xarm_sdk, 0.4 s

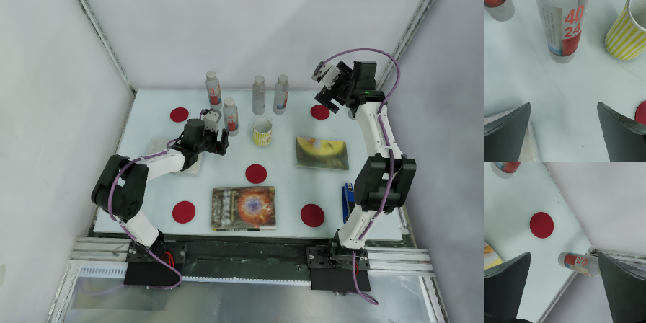R 523 -303 256, 80 29 -53, 60 -53 60, 87. L 416 124 98, 78 -36 -51, -41 -91 3, 85. Camera -175 -24 950, 50 5 -86, 4 -100 -3
right.set_servo_cartesian([522.5, -303.1, 256.3, 131.5, -36.3, 82.1])
right.set_gripper_position(844)
left.set_servo_cartesian([415.7, 123.8, 97.5, 176.5, -59.3, -21.0])
left.set_gripper_position(829)

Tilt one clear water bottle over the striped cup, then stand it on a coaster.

right.set_servo_cartesian([522.6, -303.1, 256.4, 131.5, -36.3, 82.1])
right.set_gripper_position(848)
left.set_servo_cartesian([434.7, 118.7, 147.3, 178.6, -70.1, -22.1])
left.set_gripper_position(838)
